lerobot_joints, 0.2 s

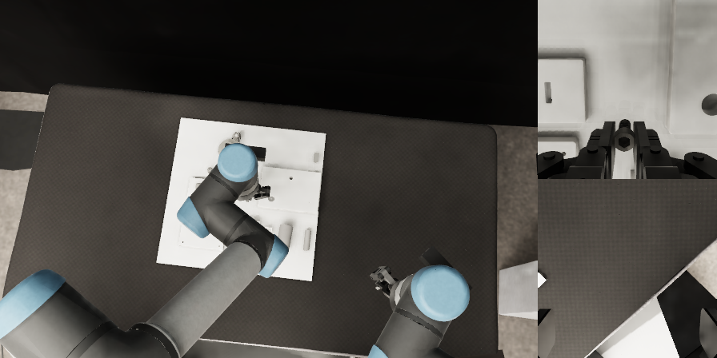R joints -205 -117 116 -89 -91 17, 323 -254 316, -2 -1 -100, -67 -75 2, 85. L joints -211 -67 109 -131 -90 -32, 548 81 67, 0 0 -100, 1 -100 0, 12. Camera 246 -26 1381, 26 4 -97, 13 -99 0
{"right_j1.pos": -204.6, "right_j2.pos": -117.2, "right_j3.pos": 116.4, "right_j4.pos": -88.8, "right_j5.pos": -91.0, "right_j6.pos": 17.4, "right_grip.pos": 100, "left_j1.pos": -210.9, "left_j2.pos": -67.2, "left_j3.pos": 108.9, "left_j4.pos": -131.5, "left_j5.pos": -89.8, "left_j6.pos": -31.6, "left_grip.pos": 14}

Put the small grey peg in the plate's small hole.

{"right_j1.pos": -204.6, "right_j2.pos": -117.2, "right_j3.pos": 116.4, "right_j4.pos": -88.8, "right_j5.pos": -91.0, "right_j6.pos": 17.4, "right_grip.pos": 100, "left_j1.pos": -208.3, "left_j2.pos": -73.3, "left_j3.pos": 119.5, "left_j4.pos": -136.0, "left_j5.pos": -89.8, "left_j6.pos": -28.9, "left_grip.pos": 0}
